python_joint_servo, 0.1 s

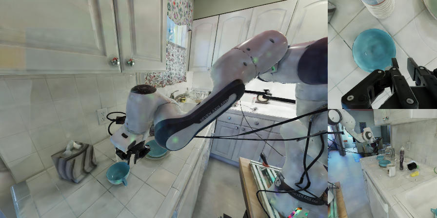R joints 19 22 6 -104 -20 139 -94, 653 263 113, 30 -7 -95, -70 -70 -17, 23. Camera 368 539 489, 41 -85 -33, -90 -44 2
arm.servo_j([0.334, 0.383, 0.106, -1.811, -0.351, 2.418, -1.646])
arm.gripper.move(0.023)

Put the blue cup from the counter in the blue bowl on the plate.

arm.servo_j([0.333, 0.393, 0.107, -1.799, -0.342, 2.411, -1.658])
